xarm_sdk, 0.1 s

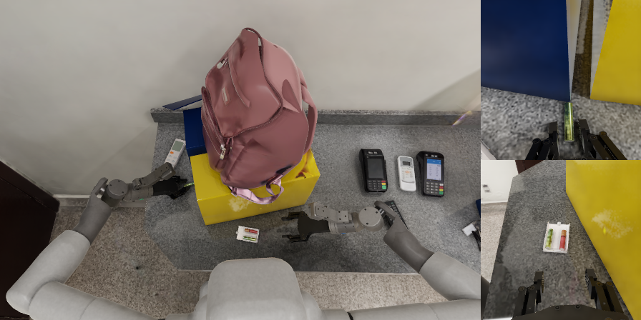R 289 -120 78, 6 89 -45, 100 -7 0, 49. L 472 213 16, 32 -75 -58, -92 -40 0, 23. Camera 36 28 1091, 44 -1 -90, -3 -100 0
right.set_servo_cartesian([289.5, -120.1, 78.2, -179.8, -63.2, 85.6])
right.set_gripper_position(580)
left.set_servo_cartesian([472.0, 213.3, 16.1, 179.9, -54.3, -66.6])
left.set_gripper_position(274)

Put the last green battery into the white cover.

right.set_servo_cartesian([289.5, -120.2, 78.1, -179.7, -63.2, 85.5])
right.set_gripper_position(582)
left.set_servo_cartesian([472.2, 213.3, 11.6, 179.8, -54.3, -66.5])
left.set_gripper_position(230)
